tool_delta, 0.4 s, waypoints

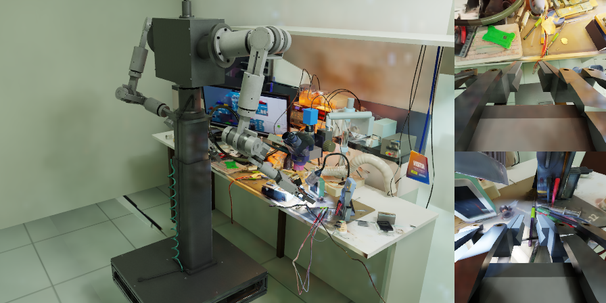R 393 854 1689, 80 59 10, 8 7 -99, 21. L -56 778 2022, 49 82 29, 51 0 -86, 27. Base. Camera 907, 0 34 94, 100 0 0

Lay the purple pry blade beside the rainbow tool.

R501502506501497500502 L500500500500500500502 B500500500
